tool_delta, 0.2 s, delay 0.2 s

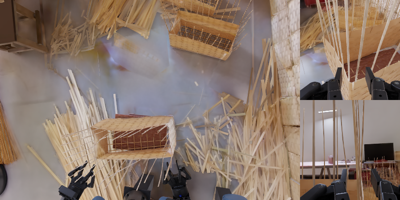R -76 1008 -294, -23 -29 93, 97 2 24, 38. L -488 1017 -322, 34 48 80, 92 -2 -38, 38. Camera 1263, -18 98 0, 98 18 0

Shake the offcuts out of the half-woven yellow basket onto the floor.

R510499464500500500501 L483498468500500500501
